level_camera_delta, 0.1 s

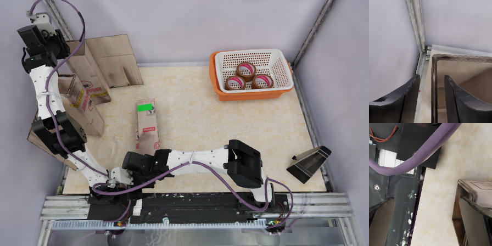R -189 875 215, -54 83 -12, -22 0 98, 86. L -511 627 709, -15 35 92, 99 -1 16, 32. Camera 961, -2 87 49, 100 3 0

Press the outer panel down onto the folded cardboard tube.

R504493490500500500501 L500500500500500500468
